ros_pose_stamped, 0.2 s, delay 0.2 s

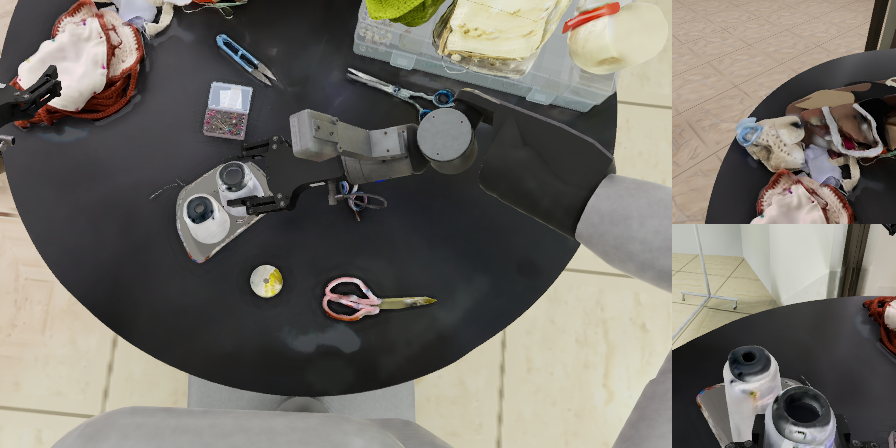R 350 71 86, -10 94 -34, 99 10 0, 44. L 457 318 154, 82 -12 -56, -15 -99 -1, 70. Camera 141 -15 841, 20 -4 -98, 0 -100 4
right_pose: {position: {x: 0.3495, y: 0.0706, z: 0.0859}, orientation: {x: -0.549, y: -0.606, z: -0.385, w: 0.428}}
right_gripper: {position: 0.0443}
left_pose: {position: {x: 0.4571, y: 0.3180, z: 0.1542}, orientation: {x: 0.880, y: -0.071, z: 0.468, w: 0.031}}
left_gripper: {position: 0.0704}

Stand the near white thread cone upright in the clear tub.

right_pose: {position: {x: 0.3485, y: 0.0710, z: 0.0853}, orientation: {x: -0.549, y: -0.607, z: -0.384, w: 0.428}}
right_gripper: {position: 0.0639}
